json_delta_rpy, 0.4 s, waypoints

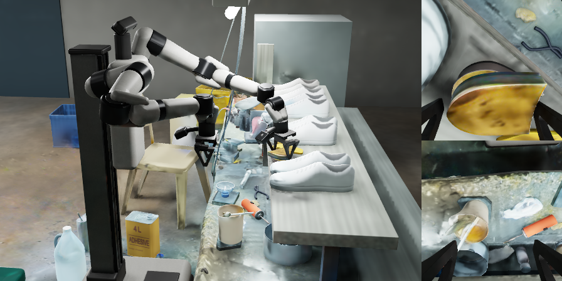R 314 -189 286, 0 -2 -100, 3 100 -2, 77. L 577 20 240, 8 7 -99, -65 76 0, 88. Camera 498 -1749 928, -10 93 -34, 99 11 0

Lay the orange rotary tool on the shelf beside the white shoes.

{"right": {"position": {"x": 41.6, "y": 60.8, "z": -67.0}, "rotation": {"roll": 1.7, "pitch": -0.1, "yaw": -17.1}, "grip": 0.64}, "left": {"position": {"x": -18.0, "y": 22.2, "z": 39.8}, "rotation": {"roll": -0.1, "pitch": 0.4, "yaw": -0.1}, "grip": 0.55}}
